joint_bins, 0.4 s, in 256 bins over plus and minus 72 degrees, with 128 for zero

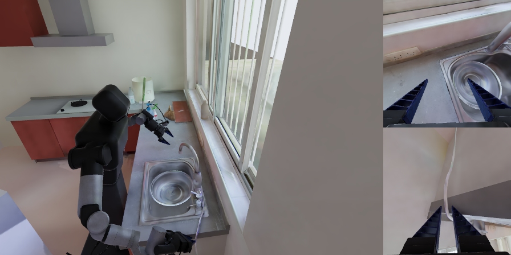R joints -13 -54 22 -69 -109 29 8, 442 -362 -6, 60 32 -73, -62 77 -18, 27. L joints 25 36 26 -142 56 60 97, 338 318 197, 77 -22 -60, -28 -96 -1, 103. Camera 381 -936 1048, 8 86 -51, 100 -10 0

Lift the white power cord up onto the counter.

122 135 127 140 127 131 120 63 128 128 128 128 128 128 128 255
